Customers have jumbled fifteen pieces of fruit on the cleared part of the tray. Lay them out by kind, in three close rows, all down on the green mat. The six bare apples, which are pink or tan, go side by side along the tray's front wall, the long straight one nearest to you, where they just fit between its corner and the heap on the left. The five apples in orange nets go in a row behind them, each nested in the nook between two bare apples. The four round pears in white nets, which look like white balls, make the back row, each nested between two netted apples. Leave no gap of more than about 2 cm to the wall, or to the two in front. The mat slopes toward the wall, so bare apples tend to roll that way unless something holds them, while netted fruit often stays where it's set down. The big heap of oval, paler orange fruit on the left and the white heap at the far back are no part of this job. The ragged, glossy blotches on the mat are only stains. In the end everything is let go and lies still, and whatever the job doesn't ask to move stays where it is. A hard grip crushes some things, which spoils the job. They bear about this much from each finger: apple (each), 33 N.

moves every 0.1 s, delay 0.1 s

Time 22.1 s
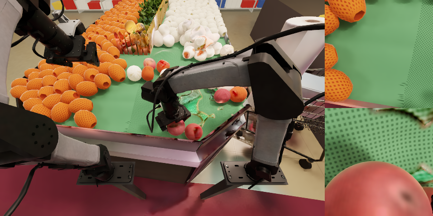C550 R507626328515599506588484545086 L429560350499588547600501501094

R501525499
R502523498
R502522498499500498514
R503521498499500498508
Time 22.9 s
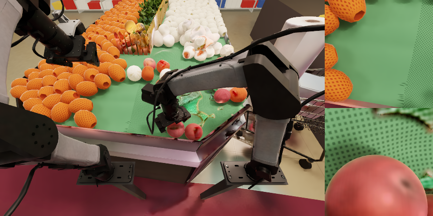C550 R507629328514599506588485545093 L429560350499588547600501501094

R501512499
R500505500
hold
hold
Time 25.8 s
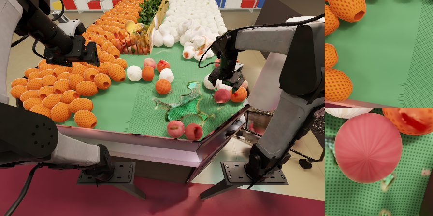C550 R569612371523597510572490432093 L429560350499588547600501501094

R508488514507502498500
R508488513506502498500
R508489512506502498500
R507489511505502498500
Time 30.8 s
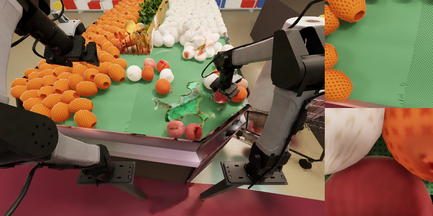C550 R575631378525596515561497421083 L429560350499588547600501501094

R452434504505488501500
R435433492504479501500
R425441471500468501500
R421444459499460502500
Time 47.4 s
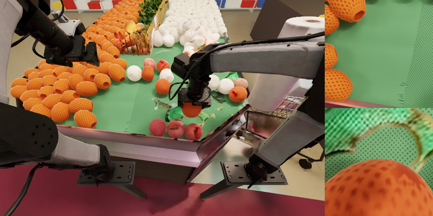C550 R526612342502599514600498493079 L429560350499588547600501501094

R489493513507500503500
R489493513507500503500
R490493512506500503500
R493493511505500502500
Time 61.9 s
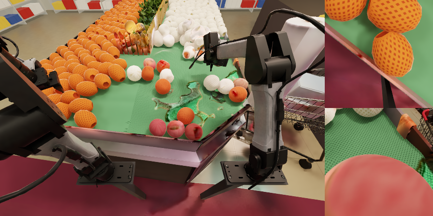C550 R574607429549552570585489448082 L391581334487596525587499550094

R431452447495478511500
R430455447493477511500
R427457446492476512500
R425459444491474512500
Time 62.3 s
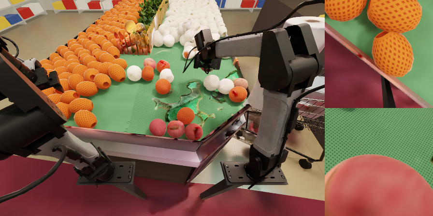C550 R553604411527568568595490472082 L391581334487596525587499550094

R425464442489474512500
R426468440487473511500
R426472439485473510500
R425471439484472510500
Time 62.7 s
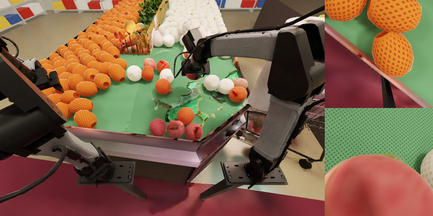C550 R531605391505583556600495500082 L391581334487596525587499550094

R424466441485472510500
R421464443487472510500
R422472442486471508500
R423484438484471505500
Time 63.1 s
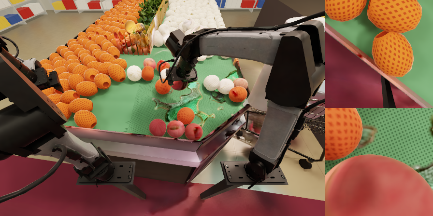C550 R510602371487592537596504526082 L391581334487596525587499550094

R425495436482471502500
R428499434482472500500
R431499435484474500500
R434499436485475500500
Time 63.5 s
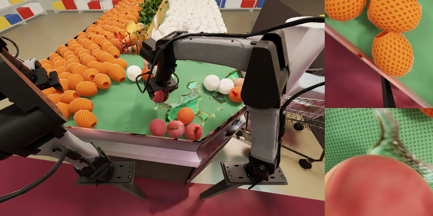C550 R487606353481597515586509550082 L391581334487596525587499550094

R445499443488479500500
R454500450490482500500
R471497463492487501500
R482494474494491501500
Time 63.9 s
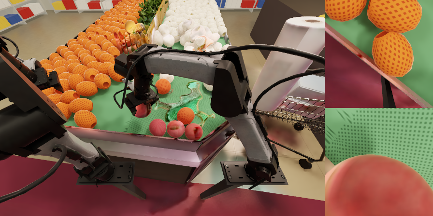C550 R469612338482598500575514564082 L391581334487596525587499550094

R491488484496494502500
R493483489498496503500
R492481490499496504500
R492481491499496504500
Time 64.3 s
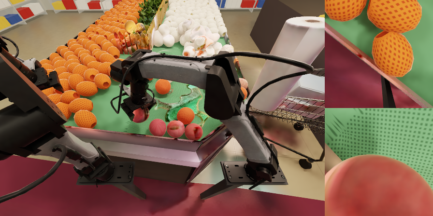C550 R468615335484599497574514566082 L391581334487596525587499550094

R492481491499496504500
R492481491499496504500
R493483491499496504500
R495489492499497503500
R498494494
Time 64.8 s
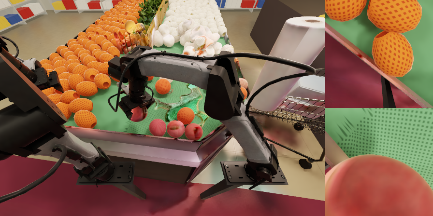C550 R466611334481598496572516568082 L391581334487596525587499550094

R500495498
R500495501
R499495502
R499495502
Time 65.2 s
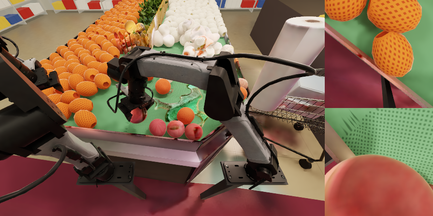C550 R466611332482598494571517568082 L391581334487596525587499550094

R499495502
R499495502
R499495502
R499495502
R499496502
R500496502
R500496501
R501496501
R501497501
R501497501
R501497501
R501497500
R500506498495500499500
R499516496490499498500
R498531495487498498500
R499551495484498496500
R503566496486498493500
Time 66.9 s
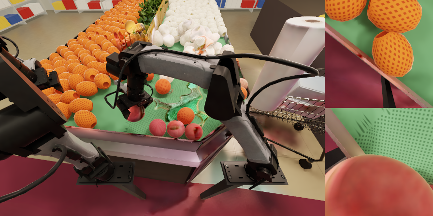C550 R464608331477597490569523568082 L391581334487596525587499550094

R505573496489499492500
R504567496492499493500
R500559498494499496500
R497550500495499497500
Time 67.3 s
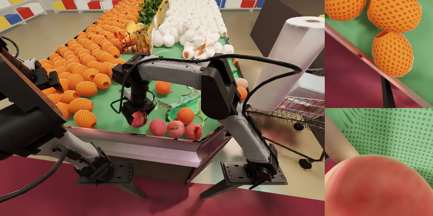C550 R467618330482597483570525567082 L391581334487596525587499550094

R497549500495499497500
R500548498495499496500
R502548497495499495500
R504546497495499495500
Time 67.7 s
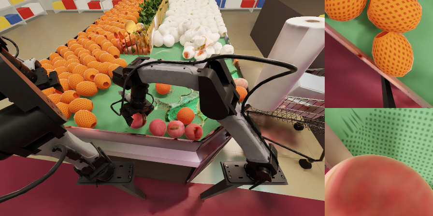C550 R465621331479597484569526567082 L391581334487596525587499550094

R504543497495499495500
R504542497495499495514
R504540496495499495509
R505540496495499494505
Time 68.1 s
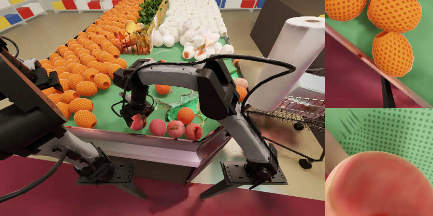C550 R464623331478596484569527567089 L391581334487596525587499550094

R508541496495500493500
R508541496495500493500
R508540496495500493500
R506536496495499494500
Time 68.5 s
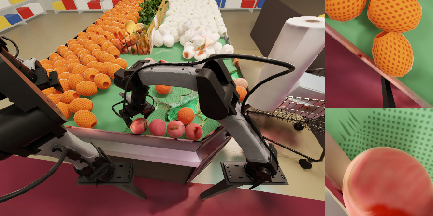C550 R464624331479596483569527567091 L391581334487596525587499550094

R505528496496499494500
R505515497498500496500
R503501499
R500500500500500500500
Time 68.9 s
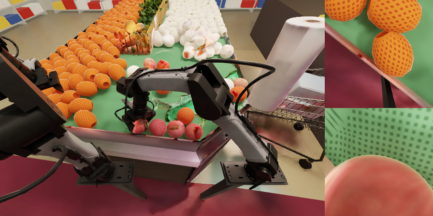C550 R465632330482596479570528566091 L391581334487596525587499550094

hold
hold
hold
R502500499
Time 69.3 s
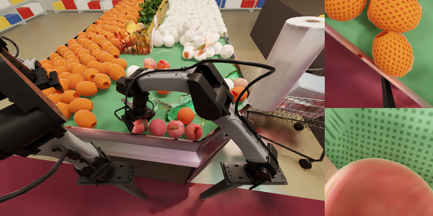C550 R464632330481596479569528566091 L391581334487596525587499550094

R503500499
R503500499
R502500500
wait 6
R502490501501500500500
R502481503501500501500
R506463506
R509445510502501502500
R529437519505504499500
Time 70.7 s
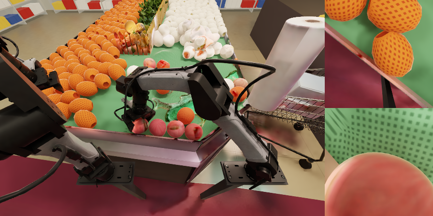C550 R465629331482596478569528566091 L391581334487596525587499550094

R552437525506507495500
R575441530509511491500
R587447532512513488500
R594460531514515485500
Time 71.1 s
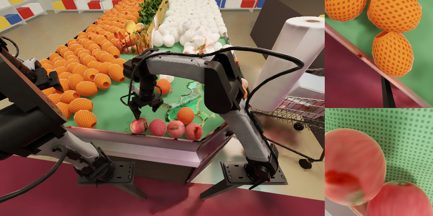C550 R478617339485597483576522561091 L391581334487596525587499550094

R593470531515516483500
R593478530516517480500
R593481532517519479500
R595482532519520478500
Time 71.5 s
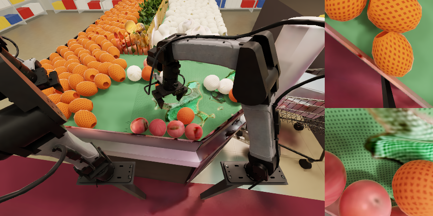C550 R505611349500600495587502550091 L391581334487596525587499550094

R596482532519521478500
R596482533520521478500
R594483536521520479500
R593485537522519479500
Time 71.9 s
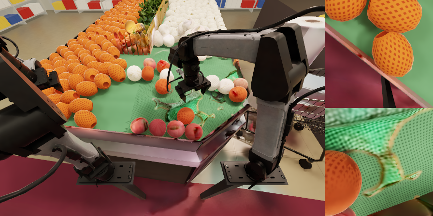C550 R534611358523597504592477531091 L391581334487596525587499550094

R592486538523518480500
R589487538522516482500
R586487539522514483500
R574487536519510486500
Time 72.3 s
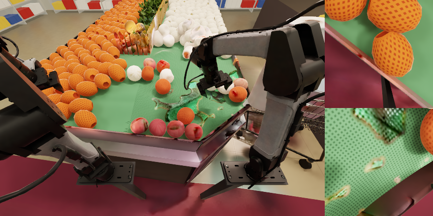C550 R562614367543590507590457510091 L391581334487596525587499550094

R563487532517506487500
R544487525515503490500
R531489518513501492500
R518488513510500494500
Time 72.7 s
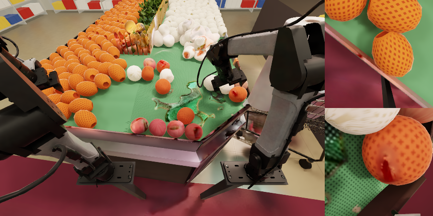C550 R580615374551585511586448498091 L391581334487596525587499550094

R511486510509500496500
R508484509509500496500
R508484507509501496500
R508484506508501496500
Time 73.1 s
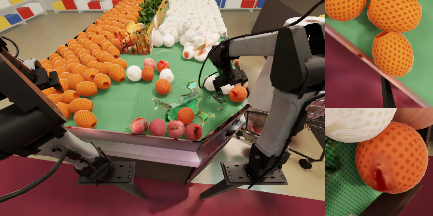C550 R581616375552584513585447499091 L391581334487596525587499550094

R508485505508501497500
R507485504507501497500
R505487503506501498500
R502492503504501499500
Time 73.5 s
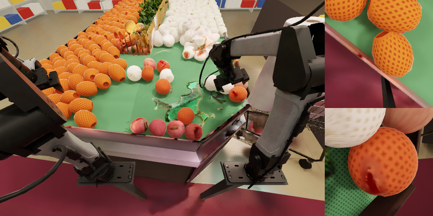C550 R583613376555582516584445496091 L391581334487596525587499550094

R501498501
hold
R500502499
hold
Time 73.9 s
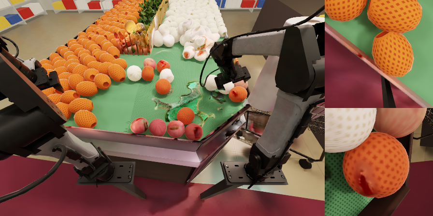C550 R584612377555581518583445494091 L391581334487596525587499550094

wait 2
R505507501
R511514502
R519524503
R523530506
R521533509
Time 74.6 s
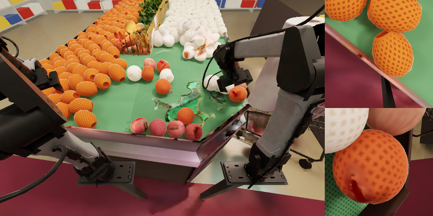C550 R587615376556581517583444493091 L391581334487596525587499550094

R517534512500497501500
R511533513500496501500
R508533512499496502500
R508531508498498501500
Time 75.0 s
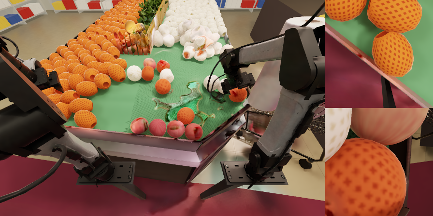C550 R594622378556581519583445492091 L391581334487596525587499550094

R509528505497499501500
R509524502496500500500
R508521500496500499500
R507517498496501498500
